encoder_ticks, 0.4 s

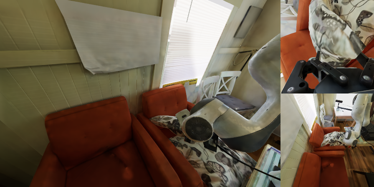R joints -12 28 58 -131 -66 102 58, 409 200 76, 27 -63 -73, -43 60 -68, 87. Camera 256 663 548, 73 -45 -52, -50 -86 3
1917,2371,2709,558,1302,3204,2707,87

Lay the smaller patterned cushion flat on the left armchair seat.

1917,2369,2714,570,1309,3196,2693,88
